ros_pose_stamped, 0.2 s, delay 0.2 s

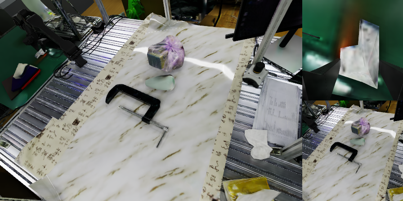R 452 115 -13, -18 27 -95, 88 47 -3, 57. Camera -968 161 686, 48 -28 -83, -71 -68 -18
pose: {position: {x: 0.4517, y: 0.1146, z: -0.0130}, orientation: {x: -0.510, y: -0.845, z: -0.070, w: 0.148}}
gripper: {position: 0.0570}

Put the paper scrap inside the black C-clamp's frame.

pose: {position: {x: 0.4415, y: 0.1333, z: 0.0398}, orientation: {x: -0.490, y: -0.858, z: -0.079, w: 0.134}}
gripper: {position: 0.0518}
